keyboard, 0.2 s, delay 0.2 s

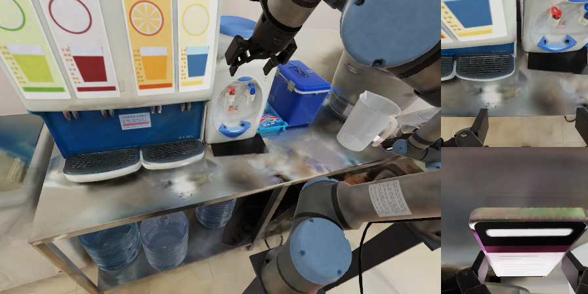R 1043 728 918, -27 72 64, -92 0 -38, 76. L 98 228 509, -16 88 45, 95 1 32, 87. Camera 765, 9 69 72, 99 -12 0

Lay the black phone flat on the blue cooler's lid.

R> s1 x40
